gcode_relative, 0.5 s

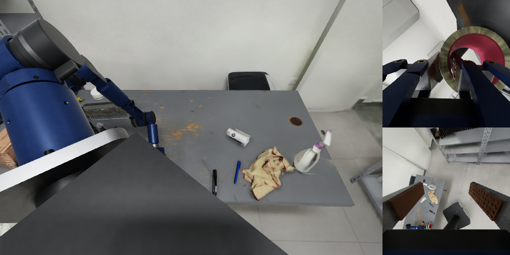R 254 -503 769, 59 2 -81, -51 -76 -39, 75. L 124 338 82, -59 -68 -44, 74 -22 -64, 19. Base. Head 40 51. Camera 6 39 871, 47 41 -78, 65 -76 -1

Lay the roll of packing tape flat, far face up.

T2 G91 G1 X0.0 Y-0.3 Z13.5 A0.3 B0.0 C0.1 S0.0
